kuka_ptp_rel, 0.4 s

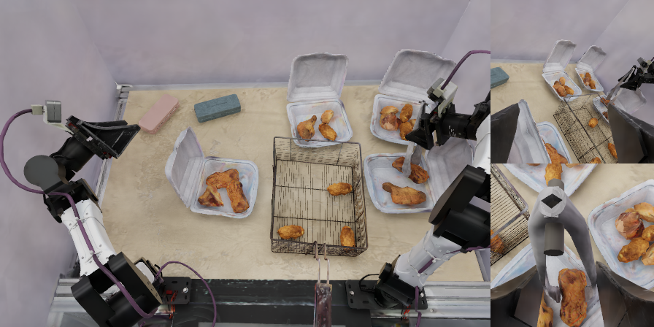R joints -32 102 90 -57 -56 -66, 391 -398 209, 59 61 -53, 72 -69 0, 51. L joints 39 61 43 46 74 -63, 292 316 377, 80 -59 13, -54 -62 57, 87. Camera -157 3 986, 50 6 -87, 3 -100 -5

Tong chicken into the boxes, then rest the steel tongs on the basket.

R: PTP_REL {A1 0.07, A2 0.23, A3 0.43, A4 -0.09, A5 -0.07, A6 -0.32}
R: GRIP(66.3)
L: GRIP(88.0)
